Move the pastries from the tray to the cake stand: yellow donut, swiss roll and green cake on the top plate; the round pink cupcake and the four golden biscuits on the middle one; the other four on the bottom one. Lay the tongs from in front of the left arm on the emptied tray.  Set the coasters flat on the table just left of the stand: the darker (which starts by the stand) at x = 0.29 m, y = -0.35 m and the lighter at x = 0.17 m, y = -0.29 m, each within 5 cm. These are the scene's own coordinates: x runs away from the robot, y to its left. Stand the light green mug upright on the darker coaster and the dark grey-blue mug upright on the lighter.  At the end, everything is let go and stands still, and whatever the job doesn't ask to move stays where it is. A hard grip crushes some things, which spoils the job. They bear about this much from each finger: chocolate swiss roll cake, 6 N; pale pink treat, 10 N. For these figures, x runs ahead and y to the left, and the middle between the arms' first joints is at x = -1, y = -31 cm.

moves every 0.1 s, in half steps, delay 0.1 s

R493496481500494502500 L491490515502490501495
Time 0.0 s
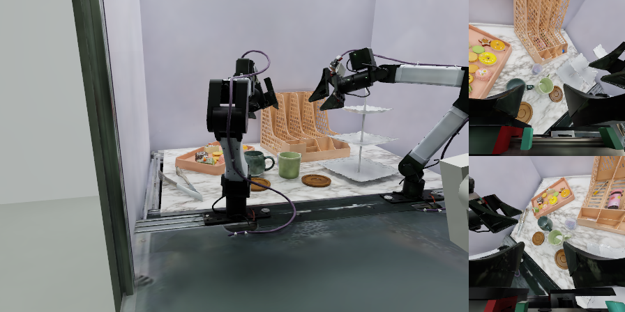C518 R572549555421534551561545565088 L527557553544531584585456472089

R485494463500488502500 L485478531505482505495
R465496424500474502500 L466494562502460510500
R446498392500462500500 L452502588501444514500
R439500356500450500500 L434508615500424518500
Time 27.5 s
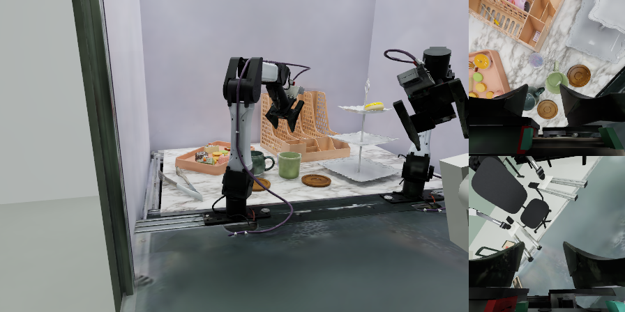C518 R610549422461534415427545551088 L547579568541578548574502433072

L505554495494514500500
L507526504500510498500
L507514504501506496500
L505510503
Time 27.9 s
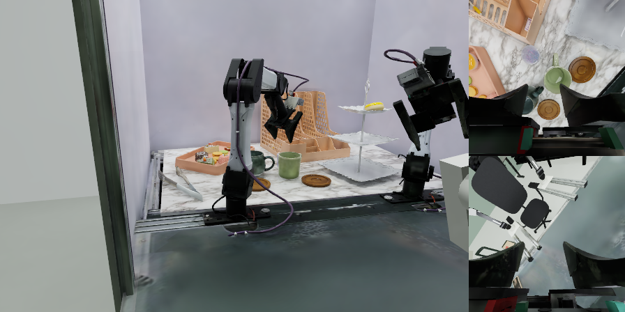C518 R610549422461534415427545551088 L547586566542580543570501429072

L502512500
L501510498
L501510498
L500510498
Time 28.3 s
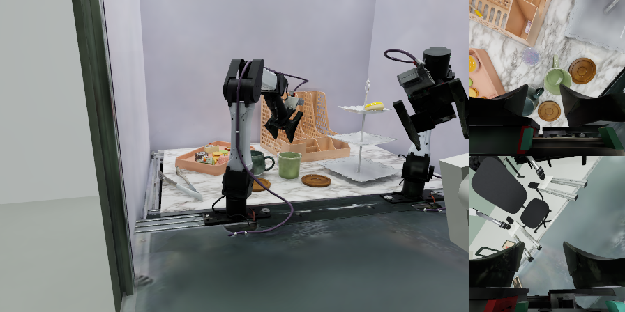C518 R610549422461534415427545551088 L547587566543579543570501428072

L500508498
L500508498
L500506498
hold
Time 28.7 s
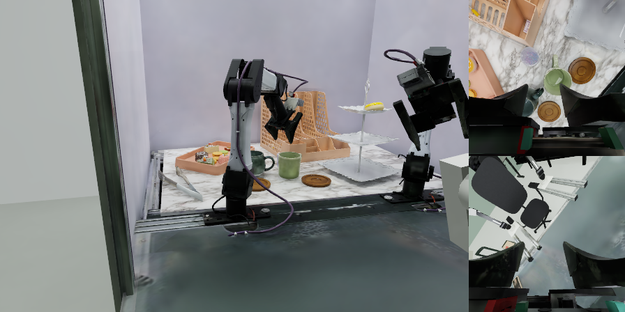C518 R610549422461534415427545551088 L547588566544579542569500428072

hold
hold
L498516499499500502461
L498530500499500502461
L499552502499500502471
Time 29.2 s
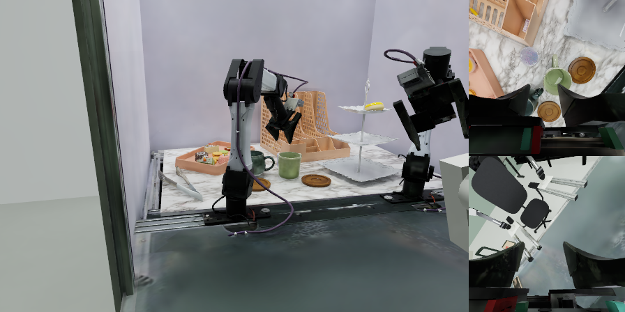C518 R610549422461534415427545551088 L547589566544580541569499428049

L501566506
L503564512
L504554516
L507530519510500498500
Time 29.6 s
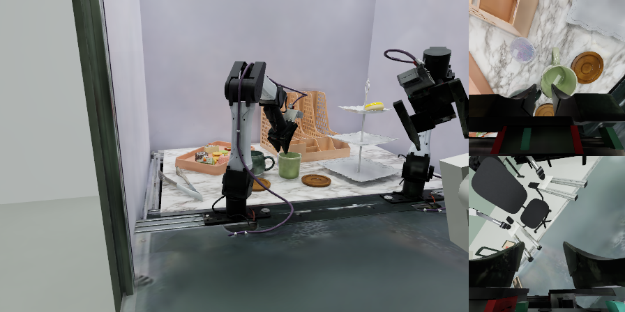C518 R610549422461534415427545551088 L547599564543582538569498427034

L507514519509500496500
L504500517509500496500
L503496514508500498500
L502496510
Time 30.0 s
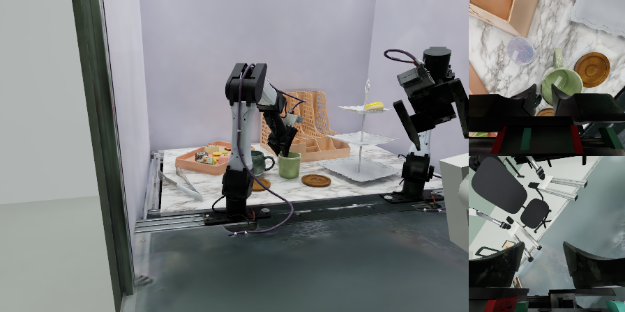C518 R610549422461534415427545551088 L547604566543581540569499427034

L503496505
L501496506
L501496504
L501498504
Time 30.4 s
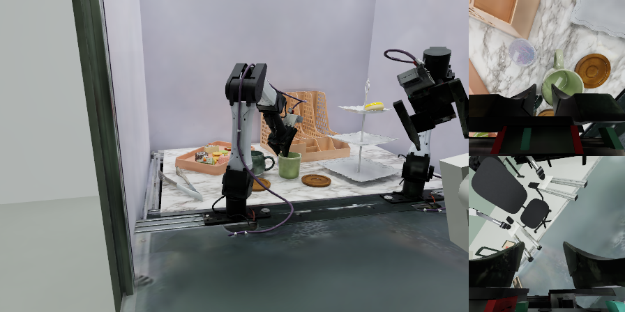C518 R610549422461534415427545551088 L547603566544580540569499427034

hold
hold
L500498500500500500466
L500500500500498500466
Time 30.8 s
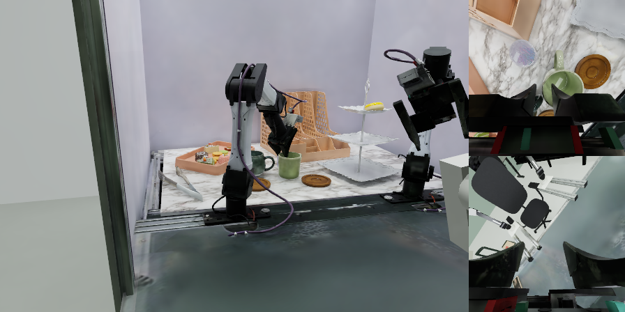C518 R610549422461534415427545551088 L547603567544580541569499427028

L500500500500500500478
L500500500500498500495
L500500500500498500494
L500498500500500500494
hold
L500500500
L500500498
hold
L504474507507500496494
L508448516515498492494
L513400526524500490494
L517352537533500485494
L514336538528500487494
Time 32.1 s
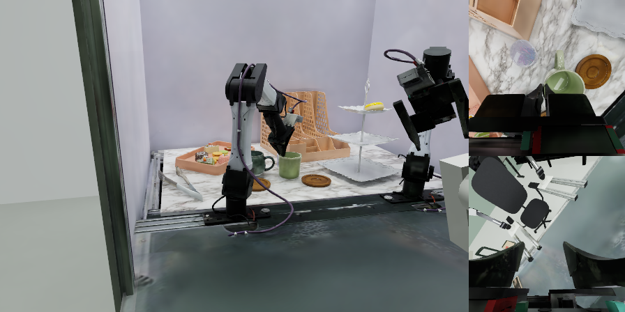C518 R610549422461534415427545551088 L547603567544580541569500427006

L512328538522500488494
L491318537516500492494
L468320531509500496494
L438334540
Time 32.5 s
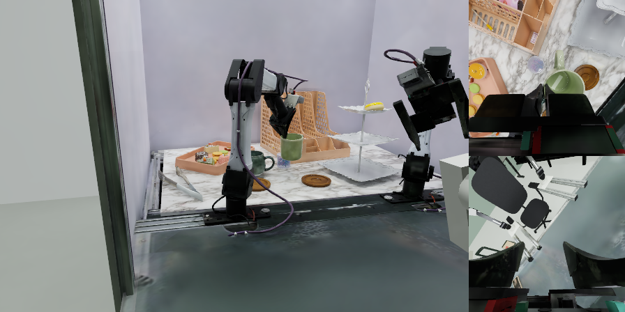C518 R610549422461534415427545551088 L549585572546575548569504428006

L422356550502502501494
L407398556497506503494
L401426558495508505494
L412472551490510502494
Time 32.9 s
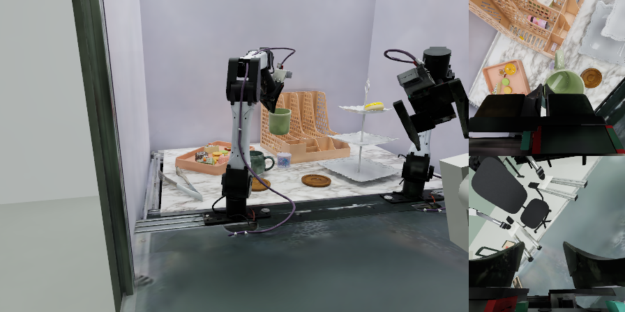C518 R610549422461534415427545551088 L535561585542573553572508431006

L425504546490512500494
L451516529498514499494
L472506519509514496494
L494540526515514494494
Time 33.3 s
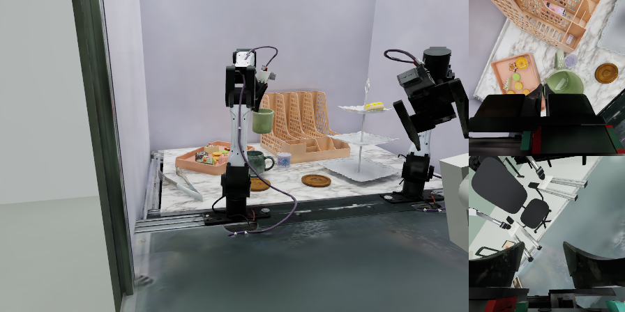C518 R610549422461534415427545551088 L521565595539578548573506432006

L508576541516512492494
L514604548515510492494
L515608558514508490494
L515572558520506491494
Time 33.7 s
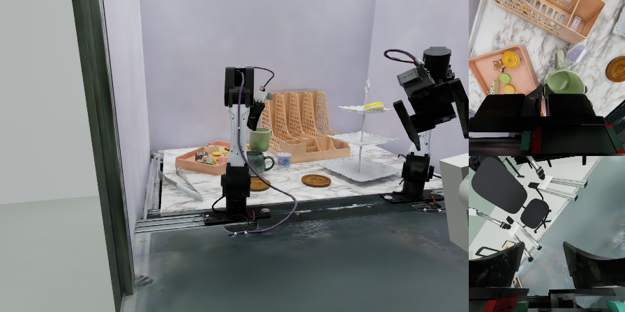C518 R610549422461534415427545551088 L519584595539582541571501429006

L515552554522506490494
L512524540520506491494
L512500532518506491494
L511502518508506492494
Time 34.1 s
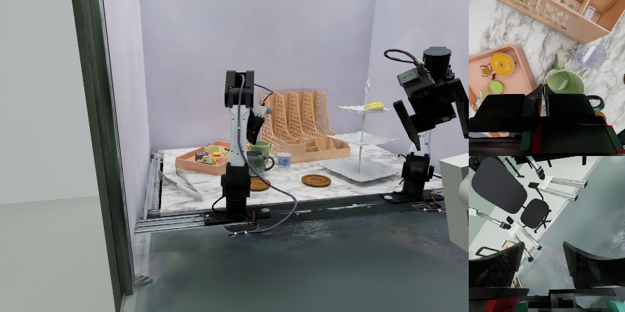C518 R610549422461534415427545551088 L519601599540581542570502429006

L510518500498504492494
L509520494494504491494
L508514492494504491494
L510500498498504492494
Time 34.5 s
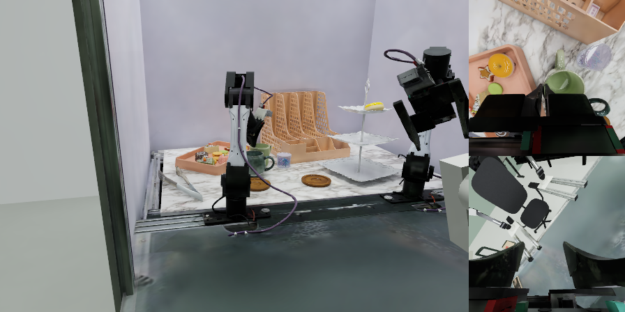C518 R610549422461534415427545551088 L519603600540581542570502429006

L510500498498504492495
L510500498498504492495
L510498498498504492494
L510498498499504494494
L508498498
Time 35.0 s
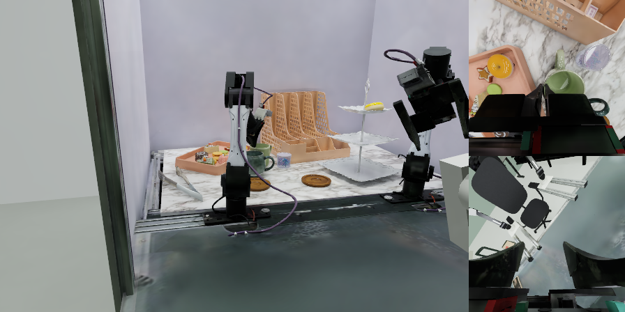C518 R610549422461534415427545551088 L520603600542581542570501428006

L505498497
L503498497
hold
hold
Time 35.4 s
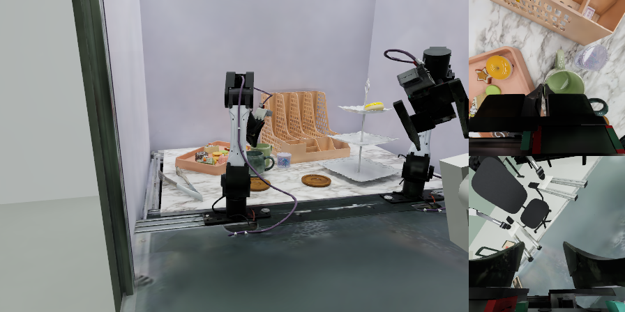C518 R610549422461534415427545551088 L521603600543580541569500428006

hold
L500498498500500500527
L500498500500500500527
L498498500500500500523
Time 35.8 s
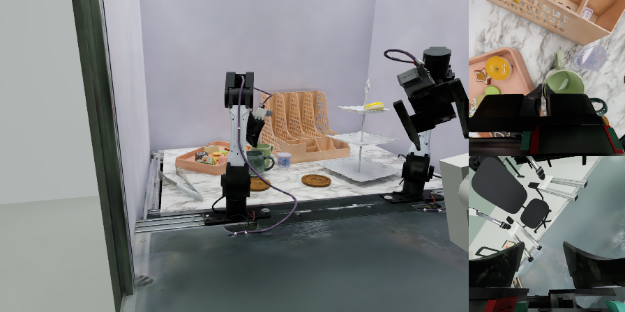C518 R610549422461534415427545551088 L521603599545580541569499427019

L496500501
L494500501
L495500503
L495500503
L495500503
L495500503
L495500503
L494500501
L495500503
L496500501
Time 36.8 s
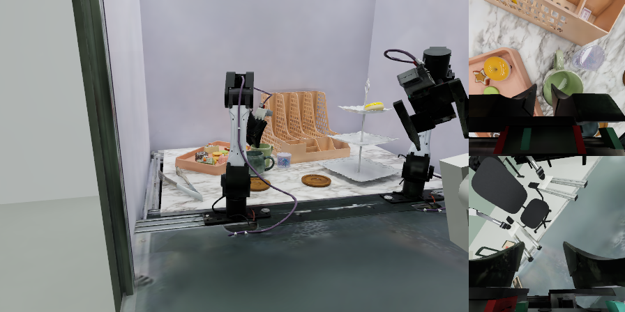C518 R610549422461534415427545551088 L521603599545580541568499427032

L497498503
L499498502
hold
hold
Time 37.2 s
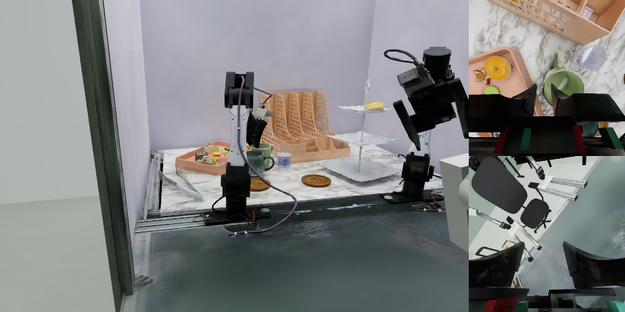C518 R610549422461534415427545551088 L521603599544580541569499427032

L500458508506500500531
L502418516512500499531
L497364513520496499523
L490330502524492498500
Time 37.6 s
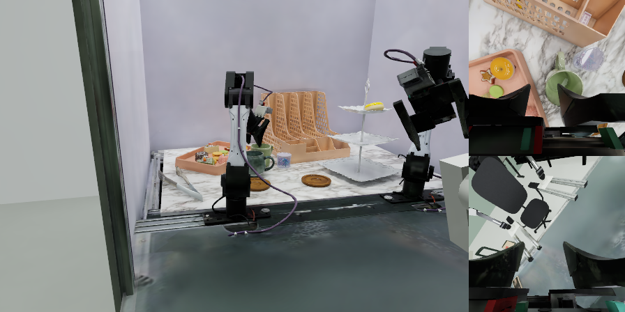C518 R610549422461534415427545551088 L521598601544579543569501427062

L468374496517476496500
L448414499511460493500
L420492526503436489500
L400560554497418486500
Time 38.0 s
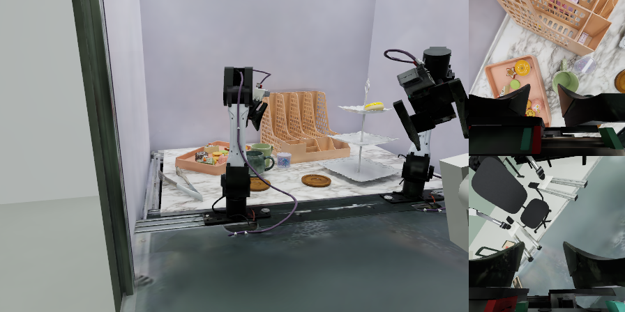C518 R610549422461534415427545551088 L516582603540574555575507435062

L389556575504406484500
L385522593518400483500
L389492594527402485500
L394476588532404486500
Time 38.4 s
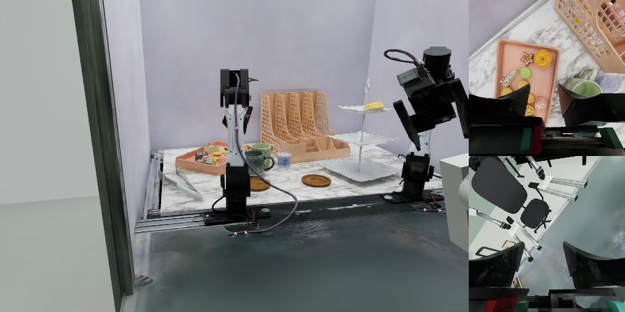C518 R610549422461534415427545551088 L500589612517572567596504471062

L408498570526416487500
L417524558520424489500
L443544543515444492500
L459556533513458495500
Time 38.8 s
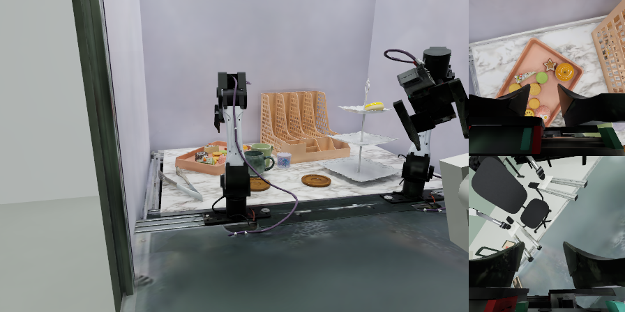C518 R610549422461534415427545551088 L488592620493567574600501508062

L477548524512474497500
L487544516510484498500
L492528510508490498500
L496516509508492498500
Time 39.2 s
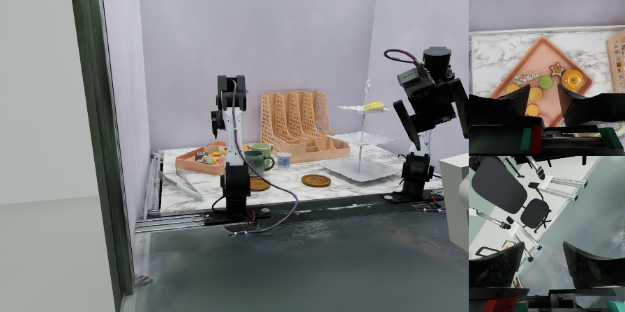C518 R610549422461534415427545551088 L485598622485565574598500519062

L496510507506494499500
L497510505506494499500
L497512503504494499500
L499512502504494499500
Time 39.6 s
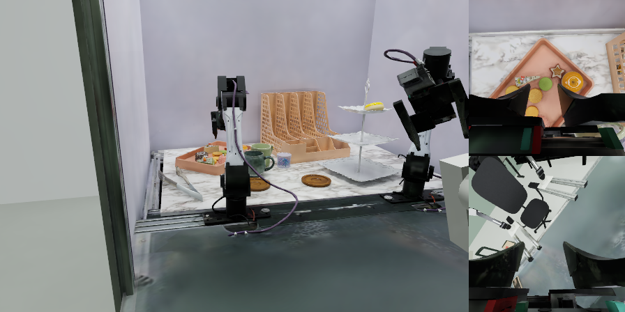C518 R610549422461534415427545551088 L485599623485564576598500520062

L498510500
hold
hold
hold
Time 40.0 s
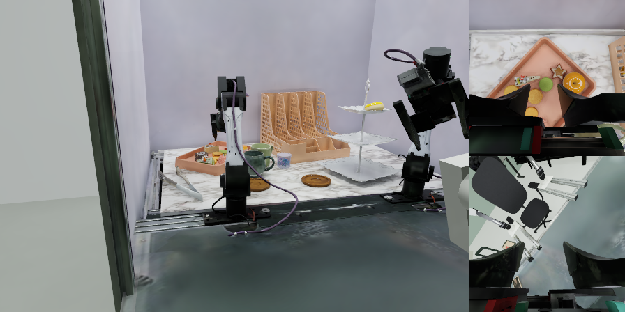C518 R610549422461534415427545551088 L484600623483563576597499523062

hold
hold
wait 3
L504516499
L504530499
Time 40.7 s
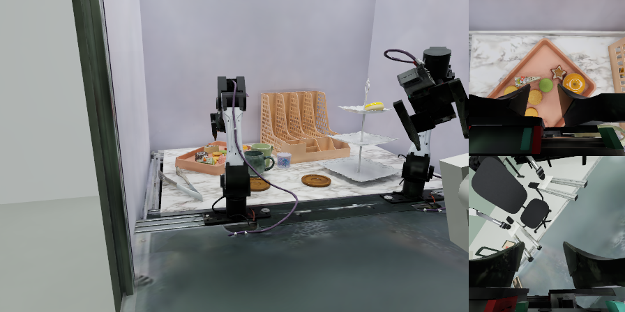C518 R610549422461534415427545551088 L484600623482562576597499523062

L504554501
L505568505
L504572507
L504568509500500500500
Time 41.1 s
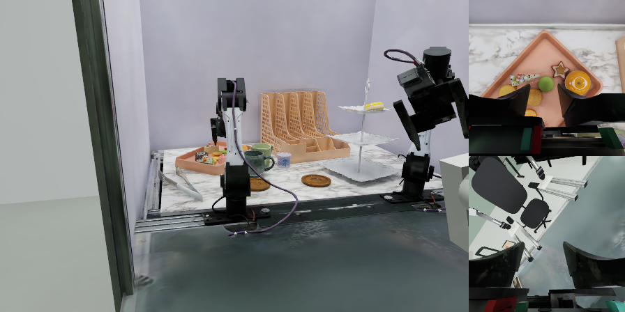C518 R610549422461534415427545551088 L484608622483564575597499523062

L502546510
L503524514
L502508510
L504502509
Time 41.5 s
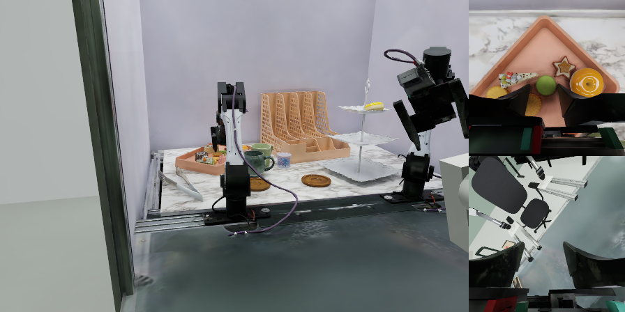C518 R610549422461534415427545551088 L484615622482564574597500523062

L503502505
L503504503
L505506503
L505506503
